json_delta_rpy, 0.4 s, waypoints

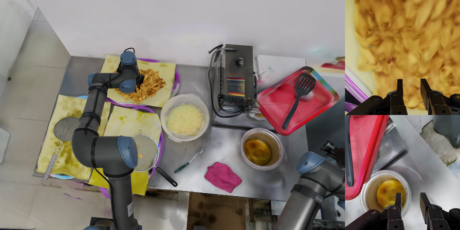R 429 -629 401, 40 -3 -92, -56 -80 -21, 27. L 799 233 64, -1 1 -100, 80 -60 -2, 25. Camera 164 -45 1307, 37 4 -93, 10 -100 0

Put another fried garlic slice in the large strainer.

{"right": {"position": {"x": 0.1, "y": 0.0, "z": -0.1}, "grip": 0.30}, "left": {"position": {"x": -1.1, "y": 0.9, "z": -27.6}, "rotation": {"roll": -0.1, "pitch": 0.1, "yaw": 0.1}}}
